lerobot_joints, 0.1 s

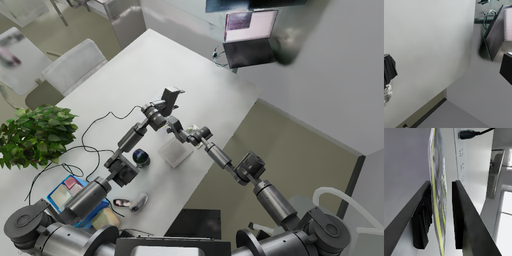R joints 157 -98 -145 -19 39 25 -88, 692 122 74, 65 57 -50, 38 33 86, 15. L joints 24 99 -57 -53 -12 70 -103, 743 40 274, 62 -45 -64, 53 -37 77, 96. Camera 38 -46 1321, 44 1 -90, 3 -100 1
{"right_j1.pos": 156.7, "right_j2.pos": -98.1, "right_j3.pos": -144.7, "right_j4.pos": -19.2, "right_j5.pos": 39.4, "right_j6.pos": 24.7, "right_j7.pos": -88.0, "right_grip.pos": 16, "left_j1.pos": 24.4, "left_j2.pos": 99.1, "left_j3.pos": -57.5, "left_j4.pos": -53.0, "left_j5.pos": -12.1, "left_j6.pos": 70.1, "left_j7.pos": -103.0, "left_grip.pos": 100}

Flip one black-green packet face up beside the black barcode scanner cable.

{"right_j1.pos": 156.3, "right_j2.pos": -97.8, "right_j3.pos": -144.6, "right_j4.pos": -19.9, "right_j5.pos": 38.7, "right_j6.pos": 24.7, "right_j7.pos": -87.5, "right_grip.pos": 29, "left_j1.pos": 24.4, "left_j2.pos": 99.1, "left_j3.pos": -57.5, "left_j4.pos": -53.0, "left_j5.pos": -12.1, "left_j6.pos": 70.1, "left_j7.pos": -103.0, "left_grip.pos": 100}
